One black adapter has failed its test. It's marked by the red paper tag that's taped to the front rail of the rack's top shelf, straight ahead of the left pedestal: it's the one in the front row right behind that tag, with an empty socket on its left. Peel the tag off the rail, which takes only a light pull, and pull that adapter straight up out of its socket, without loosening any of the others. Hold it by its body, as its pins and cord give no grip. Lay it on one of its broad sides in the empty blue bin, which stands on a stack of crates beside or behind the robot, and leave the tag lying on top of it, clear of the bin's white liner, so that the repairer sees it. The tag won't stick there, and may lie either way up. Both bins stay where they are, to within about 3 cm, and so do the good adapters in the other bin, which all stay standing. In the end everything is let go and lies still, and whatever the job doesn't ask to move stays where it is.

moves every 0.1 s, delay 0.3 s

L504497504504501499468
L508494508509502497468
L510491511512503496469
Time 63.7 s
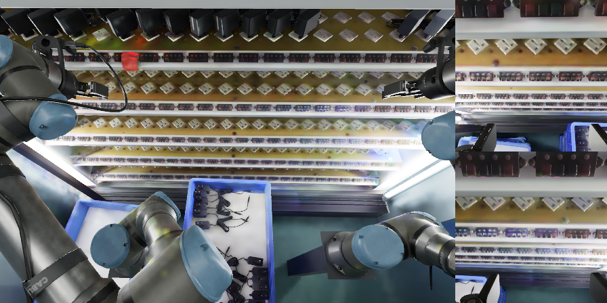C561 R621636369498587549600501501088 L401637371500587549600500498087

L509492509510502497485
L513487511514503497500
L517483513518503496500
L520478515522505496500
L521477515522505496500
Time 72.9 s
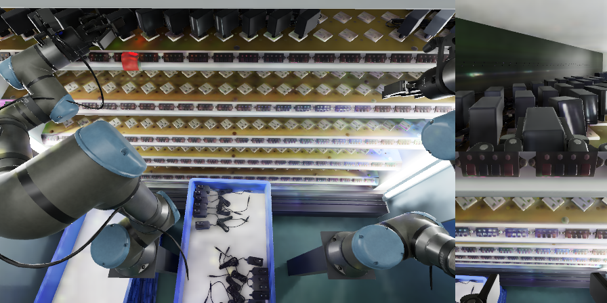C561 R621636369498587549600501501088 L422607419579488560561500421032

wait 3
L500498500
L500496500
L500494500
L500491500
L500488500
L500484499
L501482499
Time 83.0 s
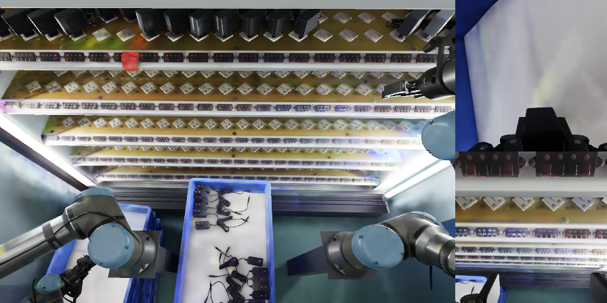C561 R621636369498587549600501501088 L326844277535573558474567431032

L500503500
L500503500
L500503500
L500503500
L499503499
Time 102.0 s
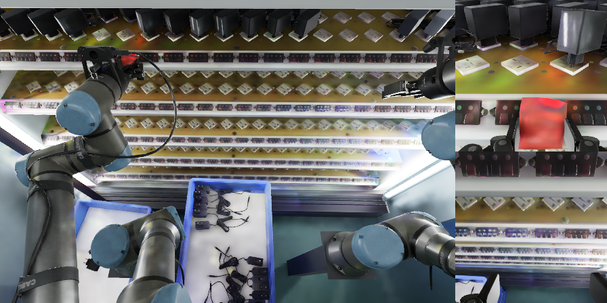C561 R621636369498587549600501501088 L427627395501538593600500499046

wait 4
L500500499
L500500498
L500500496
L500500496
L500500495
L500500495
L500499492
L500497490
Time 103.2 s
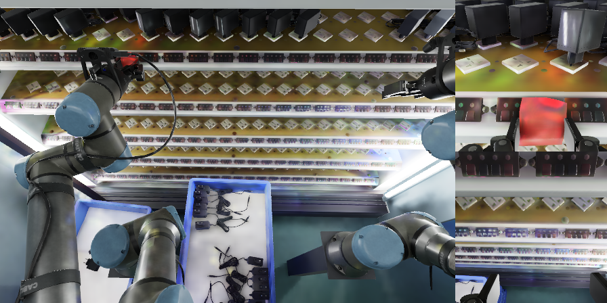C561 R621636369498587549600501501088 L427627394501538593600500499046

L499496489500500500460
L500497493500500500460
L499488485500500500460
L499478475
L499478478
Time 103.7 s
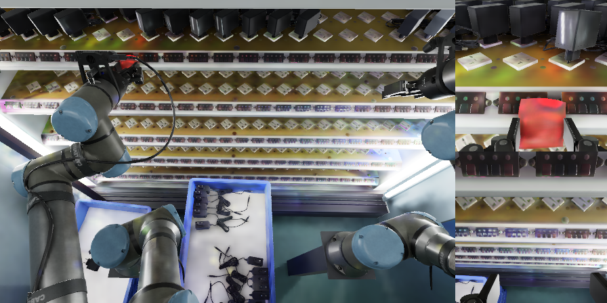C561 R621636369498587549600501501088 L427626390501538593600500499045

L500489490
hold
hold
hold
hold
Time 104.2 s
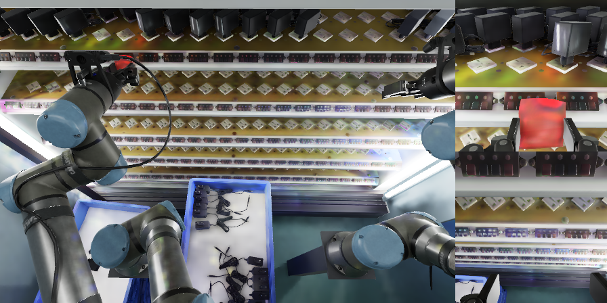C561 R621636369498587549600501501088 L427621384502538593600500499045

L482522489495494505490
L451567465485485513490
L440588453480481516490
L461560467487488510490
L489519489496496503490
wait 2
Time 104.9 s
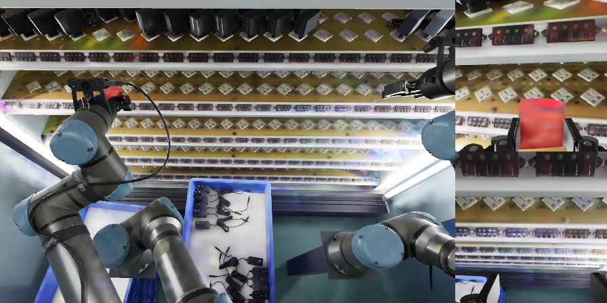C561 R621636369498587549600501501088 L411643371479553582598515515045

hold
hold
L495505502498500501490
L481517507494499502490
L460536513489498505490
L439556516483497507490
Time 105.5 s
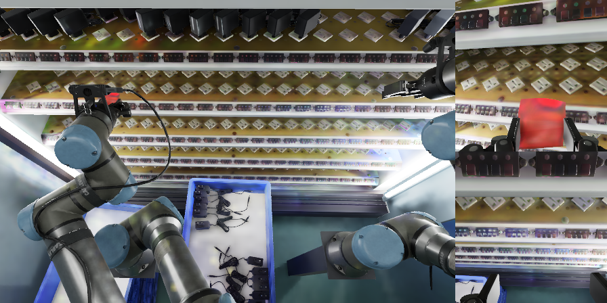C561 R621636369498587549600501501088 L411644371479553582598515515045

L423574512478497508490
L413590503473498507490
L410603490470499505490
L413612475467502503490
L422615460467504500490
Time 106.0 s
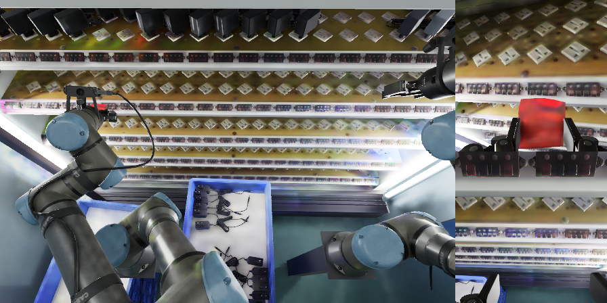C561 R621636369498587549600501501088 L384669376471571565595528512045

L435614448468506496490
L451608440471507493490
L467598437474508491490
L481584439478508490490
L492568446482508490490
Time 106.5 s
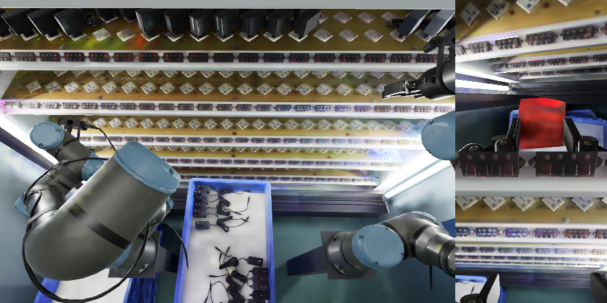C561 R621636369498587549600501501088 L351720357477594524596526492045

L498550458487506491490
L501530473492504494490
L500513488497502497490
L500503496
hold
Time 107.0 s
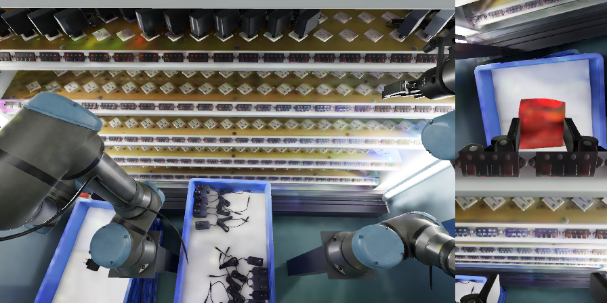C561 R621636369498587549600501501088 L348749334493600501597507477045

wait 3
L497501499
L488506496
L475514491499500500490
L461523484498501500490
L452531476
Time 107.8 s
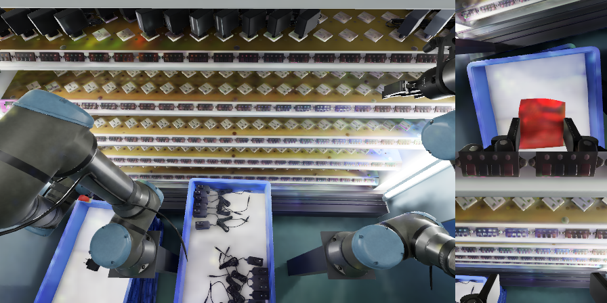C561 R621636369498587549600501501088 L346751333493600501597507476045

L446540466498502500490
L444549457498503500490
L446557448497503500490
L451565440497503500490
L459570434497502499490
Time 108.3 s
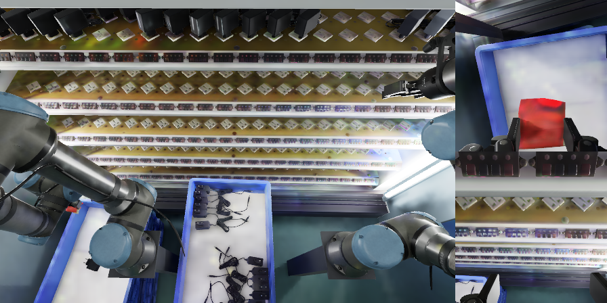C561 R621636369498587549600501501088 L326764321493600498596506474045

L469574430497503499490
L481575429497503498490
L494575432497503498490
L504571437497502498490
L512566444498502499490
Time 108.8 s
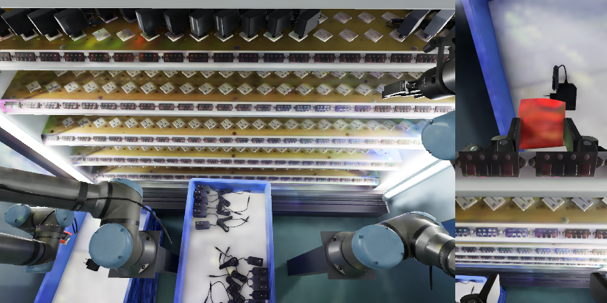C561 R621636369498587549600501501088 L310795291494600494595504469045

L517557453498502499490
L518547464
L516535475499501498490
L511522485
L505510494
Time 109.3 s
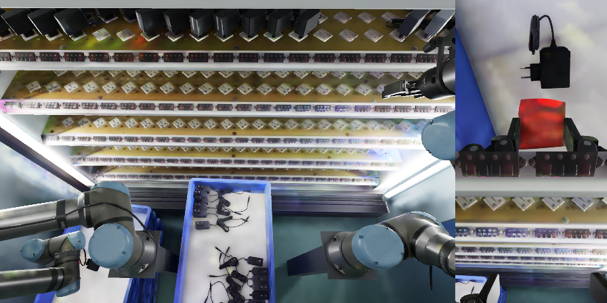C561 R621636369498587549600501501088 L316825266496599491594501466045

L502503498
hold
hold
hold
hold
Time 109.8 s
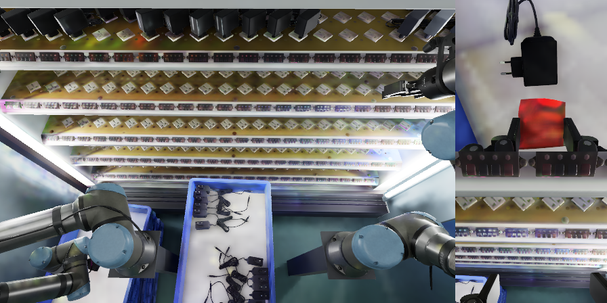C561 R621636369498587549600501501088 L318829264497600491594500465045

L501505504502500499490
L503509508505500498490
L504512512507499498490
L505512512507499498490
L504512512507498497490
L505512512507498497490
L503508508504499498490
L503508506503499499490
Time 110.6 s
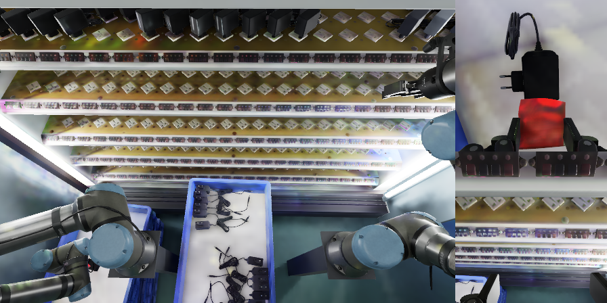C561 R621636369498587549600501501088 L319833268500600499594500466045

L502509506503499498490
L503512508505499498490
L503510507504499498490
L503509506504500499490
L502508505503499499490
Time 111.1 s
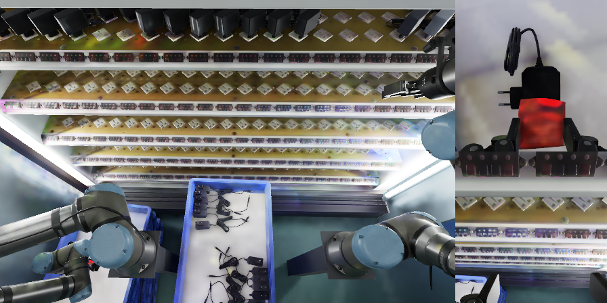C561 R621636369498587549600501501088 L320837272502600506595500468045

L502508505503500499490
L502507504503499499490
L502506504
L501504503
L501504502
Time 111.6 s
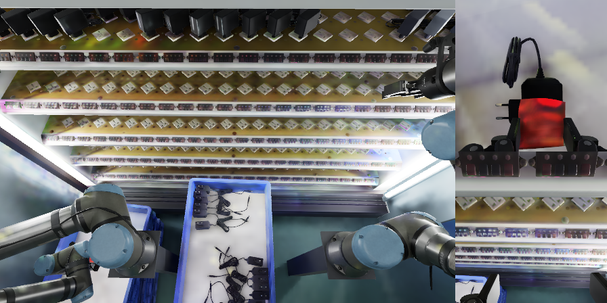C561 R621636369498587549600501501088 L321841274504599512595500469045

L500504501
L500505501501500499490
L500505501
L501505501
L500504500
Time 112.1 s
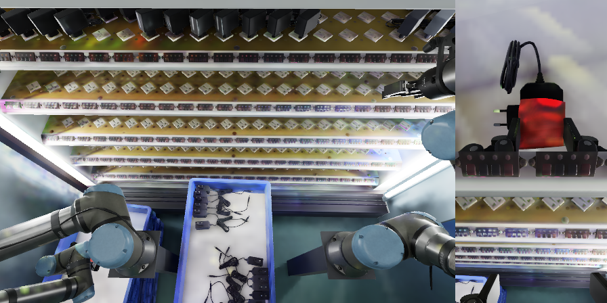C561 R621636369498587549600501501088 L321843274504599513595500469045

L500503500
L500503500
L501503500
L500503500
L500503500
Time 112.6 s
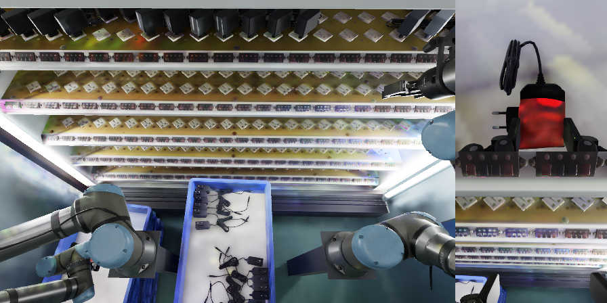C561 R621636369498587549600501501088 L322845275505599513595500469045

L500503500
L500503500
L500503500
L499503500
L499503500
